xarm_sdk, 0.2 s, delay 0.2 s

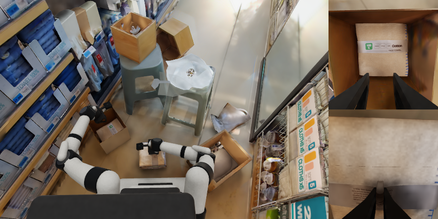R 378 24 109, -2 14 -99, 100 5 -1, 9. L 550 335 264, 17 -24 -96, -82 -57 0, 31. Camera -99 -33 1359, 55 -2 -84, -3 -100 1
right.set_servo_cartesian([378.4, 23.7, 109.2, -179.6, -8.1, 93.0])
right.set_gripper_position(85)
left.set_servo_cartesian([549.8, 335.0, 263.5, -179.7, -17.2, -55.5])
left.set_gripper_position(294)

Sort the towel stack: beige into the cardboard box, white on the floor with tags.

right.set_servo_cartesian([377.9, 20.1, 196.6, -179.7, -8.1, 94.5])
right.set_gripper_position(0)
left.set_servo_cartesian([546.7, 330.1, 262.3, -179.8, -17.2, -55.9])
left.set_gripper_position(308)
